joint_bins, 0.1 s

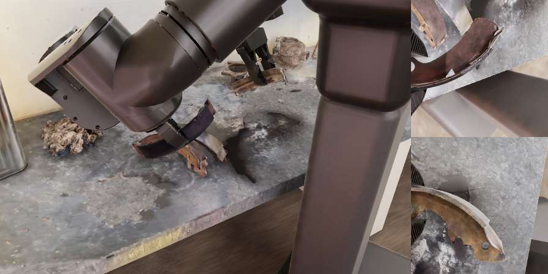R joints -58 -41 86 -64 11 -60 84, 297 -250 115, -49 -1 -87, 12 99 -8, 35. L joints -38 49 -61 -89 2 -10 -87, 292 161 145, -51 -39 -77, -73 66 15, 34. Camera -166 719 635, 47 -68 -56, -82 -57 0

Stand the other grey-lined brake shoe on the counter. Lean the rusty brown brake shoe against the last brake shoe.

129 130 131 135 109 143 139 0 134 129 131 123 140 146 133 0
